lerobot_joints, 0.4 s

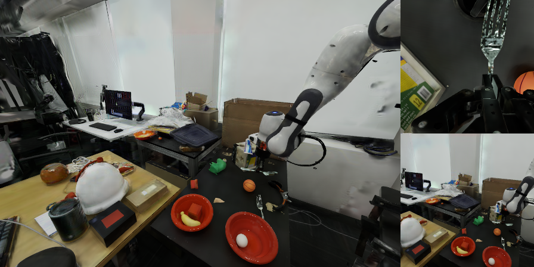R joints -8 53 -6 -109 -10 171 -32, 608 -152 91, 12 -14 -98, -48 86 -18, 7. Camera 322 527 563, 70 -61 -36, -66 -76 1
{"j1.pos": -7.8, "j2.pos": 52.8, "j3.pos": -5.9, "j4.pos": -108.8, "j5.pos": -9.8, "j6.pos": 170.6, "j7.pos": -32.5, "grip.pos": 8}

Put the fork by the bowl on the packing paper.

{"j1.pos": -15.8, "j2.pos": 55.6, "j3.pos": -5.9, "j4.pos": -108.4, "j5.pos": -17.7, "j6.pos": 178.9, "j7.pos": -45.1, "grip.pos": 0}
